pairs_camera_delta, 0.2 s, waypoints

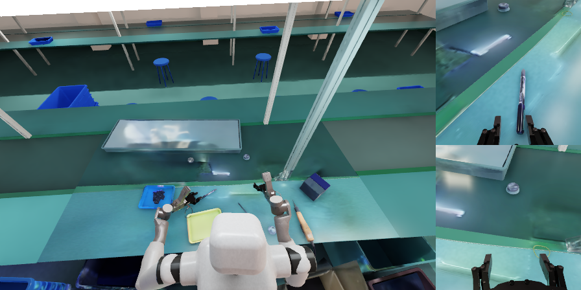R 285 256 1176, -12 -24 96, 98 -19 7, 70. L -141 359 1246, 67 -15 73, 66 56 -50, 35. Camera 1219, -3 -66 -75

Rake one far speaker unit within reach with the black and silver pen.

L: position x=+2 y=+8 z=+1 rotation rx=-0.4 ry=+1.3 rz=+2.3 grip=-1
